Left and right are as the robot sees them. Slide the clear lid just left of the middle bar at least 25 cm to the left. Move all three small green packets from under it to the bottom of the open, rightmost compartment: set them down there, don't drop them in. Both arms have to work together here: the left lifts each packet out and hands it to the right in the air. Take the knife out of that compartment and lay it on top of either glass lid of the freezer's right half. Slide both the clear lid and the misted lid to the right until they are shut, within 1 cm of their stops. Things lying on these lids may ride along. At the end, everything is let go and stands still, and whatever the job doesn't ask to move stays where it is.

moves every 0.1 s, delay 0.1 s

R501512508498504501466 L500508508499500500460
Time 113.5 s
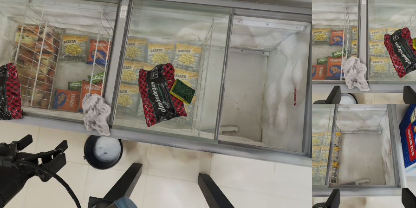C583 R610612213507587548599500487088 L430612238509588547599497486088

R501523516495507503466 L499515515497500501460
R503543530491513505468 L499527526495500501460
R503553537489517507483 L498532531493500501460
R504562543488519507500 L498539537493500501473
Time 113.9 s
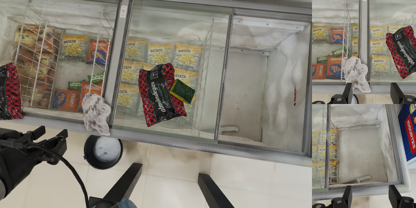C583 R611625222508592539596503473054 L430620246509590542599497486046

R504562543487519508500 L498540539492500502484
R504562543487519508500 L498541541493500502500
R504560543488520508500 L498541541492500501500
R503560543488519507500 L497540540492500501500
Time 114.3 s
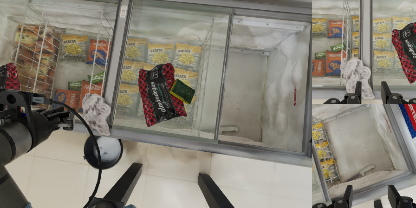C583 R612648237506597522586506450054 L429635260507594533599498486031

R503560542488519507500 L498539540492500502500
R503562540487519508500 L498540541492500502500
R503563538488520508500 L498540541493500502500
R502566533487520508500 L497540541493500501500
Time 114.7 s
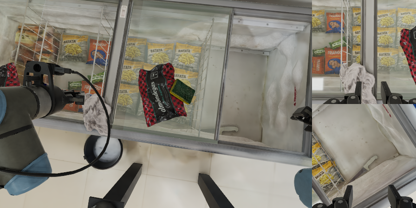C583 R613670252500600505571504429054 L429650275505597523599498487031

R501568530488520507500 L498540541493500502500
R501570524489519505500 L498540541492500502500
R501571521492518503500 L498540541492500502500
R500573515493517501500 L497540540492500501500
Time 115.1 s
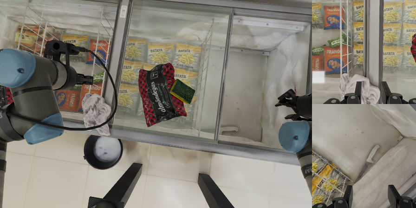C583 R614696261492599492551497414054 L428664290503599514599499487031

R499574512493517500500 L498540540492500501500
R497574507493517500500 L498541540492500501500
R497574504493516501500 L498542540492500502500
R495574500493516501500 L498541532494500502500
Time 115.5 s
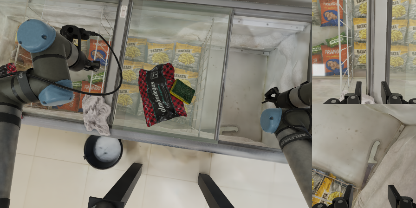C583 R613723264490598486532490406054 L427679304501600504599499487031

R495575498493516501500 L499540524496500501500
R492574496493517500500 L500537515
R491574494493516500500 L500536513
R489570491493510503500 L501534509
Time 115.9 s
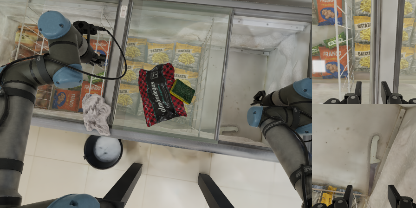C583 R611750263485597479512481403054 L427693311500600501599500487031

R487567491494503507500 L501534506
R486564488494497510500 L501531503
R488563486494496511500 L501528503
R488561483494495511500 L501517502
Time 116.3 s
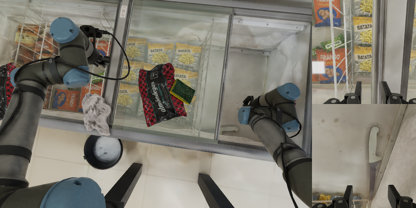C583 R606774258476593472514475404054 L427704313500600501599500487031

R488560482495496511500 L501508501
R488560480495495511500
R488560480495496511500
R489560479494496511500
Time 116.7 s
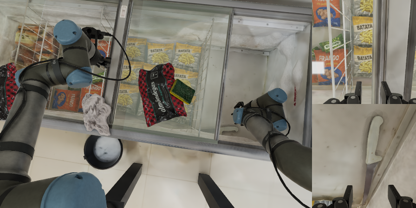C583 R601796251465586464524471407054 L427706313500600500599500487031

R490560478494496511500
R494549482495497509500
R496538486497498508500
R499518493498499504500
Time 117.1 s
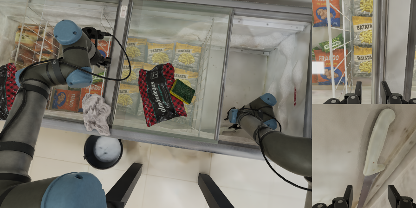C583 R599814245456579457531469410054 L427706313500600500599500487031

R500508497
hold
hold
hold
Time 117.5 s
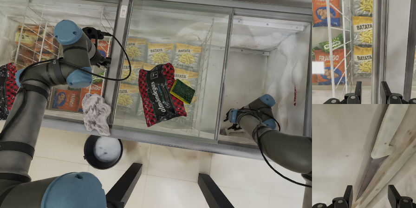C583 R598816244455578456532468411054 L427706313500600500599500487031

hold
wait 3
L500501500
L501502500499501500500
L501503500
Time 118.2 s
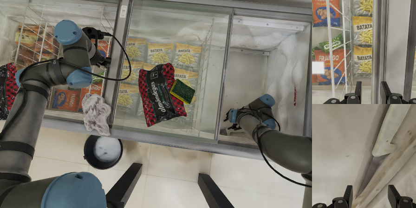C583 R599816244455578456532468411054 L427707313500600500599500487031

L501503500
L500502500
L500502500
L500502499
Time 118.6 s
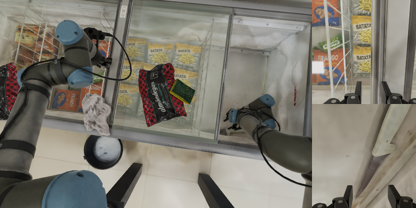C583 R599816244455578456532468411054 L428708313501600500599499486031

L500502500
L500502500
L500502500
L500502500
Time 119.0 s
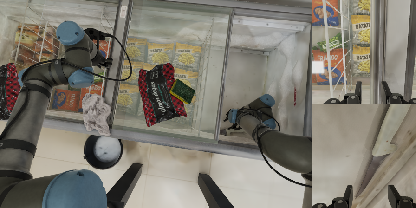C583 R599816244455578456532468411054 L428709313501600500599499486031

L500502500
L500503500
L499503500
L499503500
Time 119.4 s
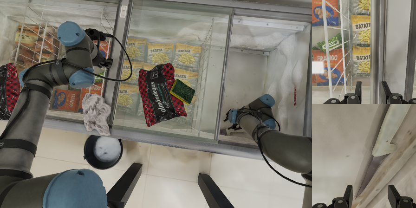C583 R599816244455578456532468411054 L428710313501600500599499486031

L499502500
L499502500
L499502500
L499503500
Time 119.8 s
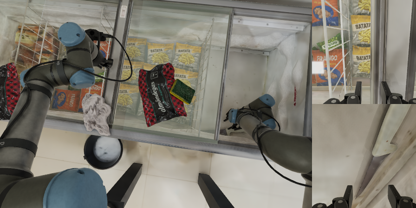C583 R599816244455578456532468411054 L428710313501600500599499486031

L499503500
L499503500
L499503500
L499503500
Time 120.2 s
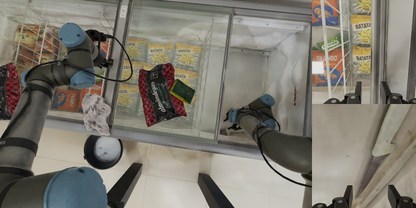C583 R599816244455578456532468411054 L428711313501600500599499486031

L499502500
L499502500
L499502500
L499503500
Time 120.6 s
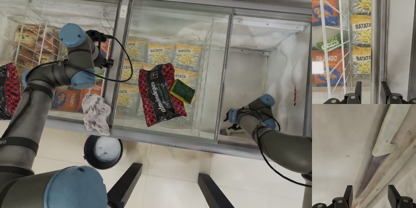C583 R599816244455578456532468411054 L428712313501600500599499486031

L499503500
L500503500
L499503500
L499503500
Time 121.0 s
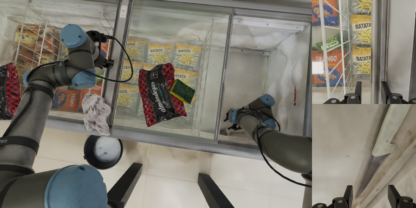C583 R599816244455578456532468411054 L428713313501600500599499486031

L499502500
L500502499
L500503499
L500500500
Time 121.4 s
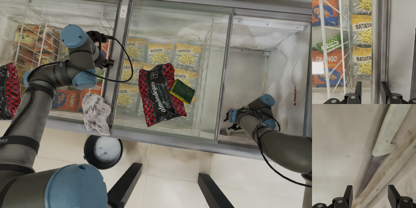C583 R599816244455578456532468411054 L428714313500600500599500486030

hold
L500499500
hold
hold
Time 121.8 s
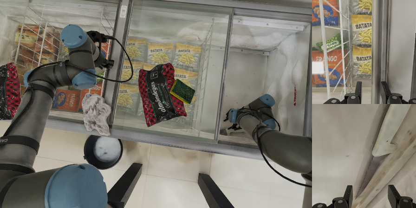C583 R599816244455578456532468411054 L428714313500600500599500486030

R506501497500499495500 L498500501
R513503495500499489500 L496501501
R518503493500498485500 L494503501
R519502495500498485500 L492503501
R519501494500498486500 L483505503
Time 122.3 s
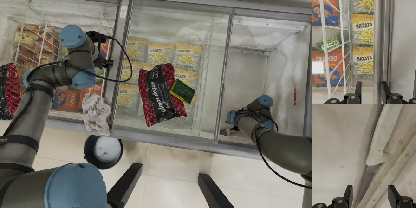C583 R604818241469584455529463412054 L427715314501600500599499486031

R519501494500499486500 L474506503
R518502494500499486500 L462505505
R500500500500500500500 L500500500
R500500500500500500500 L500500500
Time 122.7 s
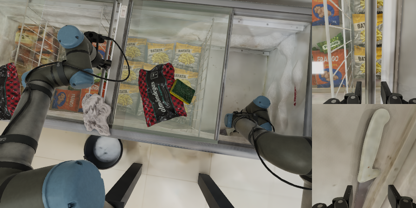C583 R609819239482587454524459412054 L419716315501600499599499486030

R498499501 L527498496
R505501497500500496500 L518498498
R500499501 L502498500
R500498501 L499497500
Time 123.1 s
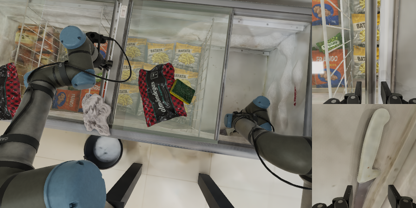C583 R609819239481587454525459412054 L426716313501600499599499486031

R500498502 L499497500
R500498501 L499497501
L499498501
L499498501
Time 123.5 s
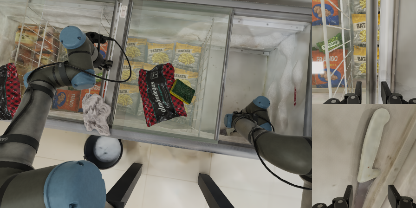C583 R609819239481587455525459412054 L426716313501600499599499486031

L499498501
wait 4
R504502499500499499500 L498500500
R507505497500498497500 L497500500
R509507496500498496500 L496500501
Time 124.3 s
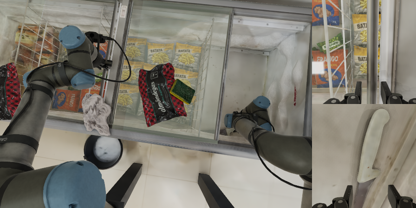C583 R610819239483587455525459412054 L425716314500600499599500486031

R505506496500499497500 L498500501
R505505495499499497500 L498500500
R507506495499498496500 L498502499
R509507494499497495500 L497502500
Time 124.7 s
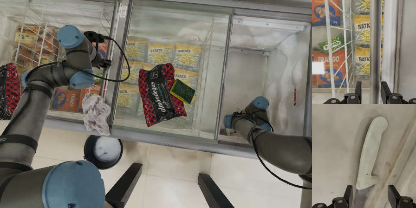C583 R612821238488588454525458413054 L424715314500600500599500486031

R506506496500498497500 L499502500
R505505496500499498500 L499502500
R506507495500499497500 L499502499
R509508494500498496500 L498502499
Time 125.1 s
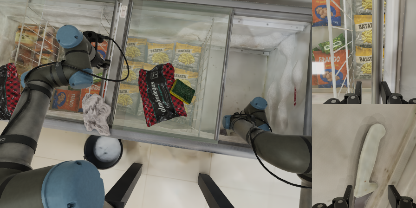C583 R614822237491588454525457413054 L424715314500600500599500486031

R507506495500498497500 L498502499
R503507496 L497502500
R500510496 L496502500
R499511497 L496502500
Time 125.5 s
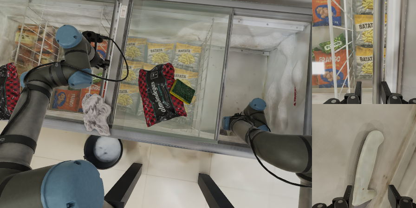C583 R616824236495589454525457413054 L423715314500600500599500486031

R500510498 L496502500
R500510498 L494503500
R500510498 L492503501
R500509498 L491503501
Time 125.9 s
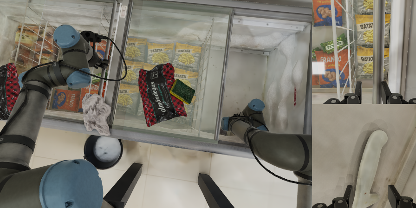C583 R616828235495589454525457413054 L421715314500600500599500486031

R500507499 L490503501
R500506499 L489503501
R500504499 L492503500
R500503499 L497503500
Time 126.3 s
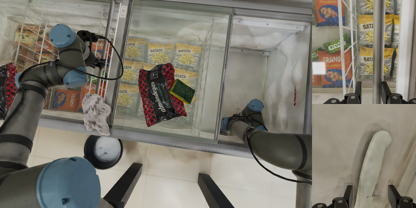C583 R616829235495589454525457413054 L417715315500600500599500486031

R500502499 L500503499
R500502499 L500503499
R500502498 L500503499
R500502499 L500503499
L500502499
L500502499
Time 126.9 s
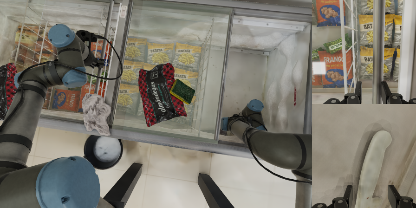C583 R616830235495589454525457413054 L417715315500600500599500486031

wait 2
R500501499
R500502499
hold
R500502500
hold
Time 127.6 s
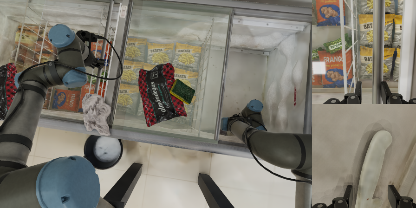C583 R616830235495589454525456414054 L417715315500600500599500486031

R500502501
R500503501
R500502501
R500502500
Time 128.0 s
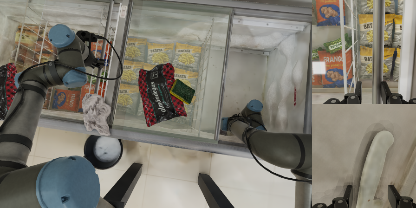C583 R616831235495589454525456414054 L417715315500600500599500486031

R500502500
hold
R500502500
R500500500
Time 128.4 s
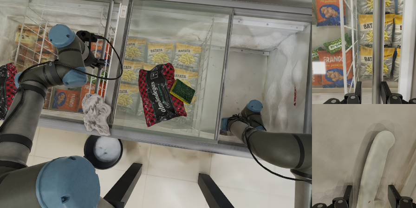C583 R616832235495589454525456414054 L417715315500600500599500486031

hold
R500499500
R500498500
R500497499
R500496500
R500497502
R500498502
R500499501
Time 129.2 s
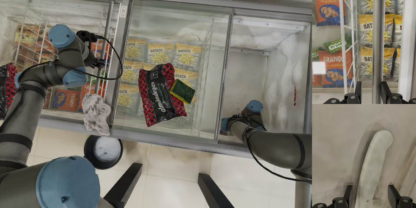C583 R616831234495589454525456414054 L417715315500600500599500486031

R500499502
R500497503 L495501500
R499496505502500501500 L489501500
R498497507503500502500 L475501502
R497500508504500502500 L465500505
R497501509503501502500 L454500507
R497501510504501503500 L449500508
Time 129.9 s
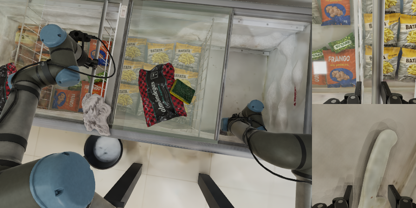C583 R615831237493590457526460412054 L406716316501600499599499486031

R496501511505501504500 L443500508
R496502512506501504500 L440500509
R495503513506501504500 L439500509
R495503514506501504500 L438500509
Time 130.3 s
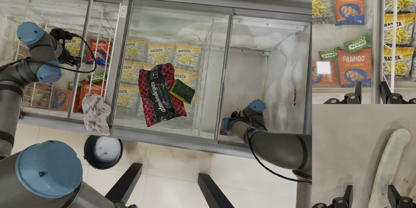C583 R613831242489593464527468409054 L385716319501600499599499486031

R495503516507500505500 L440500508
R495503517508501505500 L440500508
R495503517508501505500 L445500508
R494503517507501505500 L447500507
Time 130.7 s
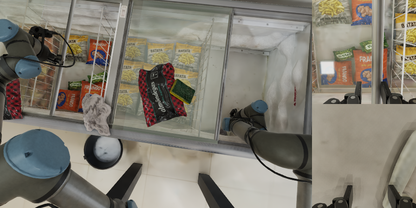C583 R611832249483595473528479406054 L363716322501600499599499486031

R494503516507501505500 L453500507
R495504516507501505500 L456500506
R496503514507501504500 L463499506
R496503513506500504500 L468499505
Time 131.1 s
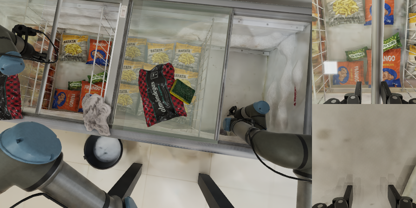C583 R609832254478596481528487405054 L349717324501600499599499486031

R496502510504500503500 L475499504
R497502508503500503500 L479499503
R499502505 L485499503
R500502502502501501500 L488499502
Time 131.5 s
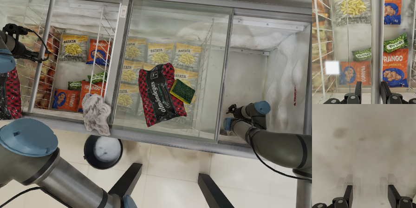C583 R608833258474596486528494404054 L340717325501600499599499486031

L493499501
L497499501
hold
R500501498
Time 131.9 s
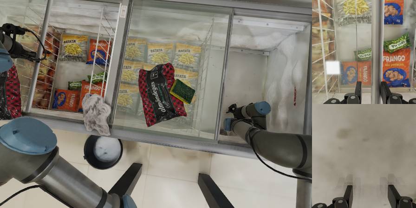C583 R608833258474596488528495404054 L337717326501600499599499486031

hold
hold
hold
hold
R501490497496499498460
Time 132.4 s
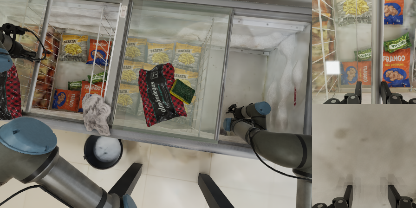C583 R608833258473596487527495404054 L337717326501600499599499486031

R502480493492499496460
R504472487488498494460
R505473484487498493465
R509481472483497492480
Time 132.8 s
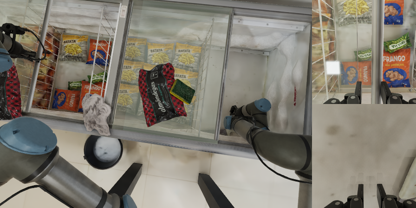C583 R609827254478595477528483406017 L337717326501600499599499486031

R512488464481497491490
R514494458480497490500
R515494459481497490500
R514497462482497491500
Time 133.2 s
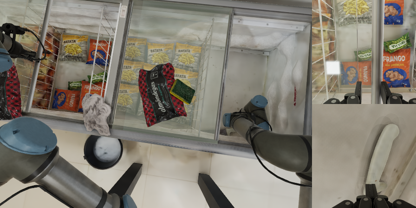C583 R614823238491587451528455415002 L337717326501600500599499486031

R513501463483497492498
R507509474490498495498
R504514484496499497498
R501517494
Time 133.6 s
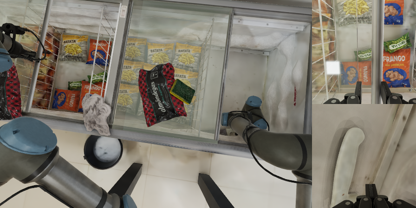C583 R617825227498579438526441424002 L337717326501600500599499486031

R500516496
R500513500
R499511500
R500508501
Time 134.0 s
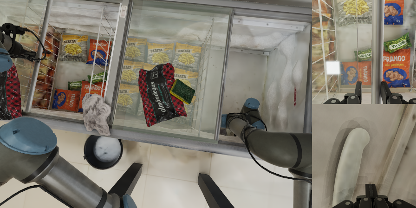C583 R617830226499579438526441424002 L337717326501600500599499486031

R500507501
R499503504502500501498
R498501506503500502498
R496500509504500503498
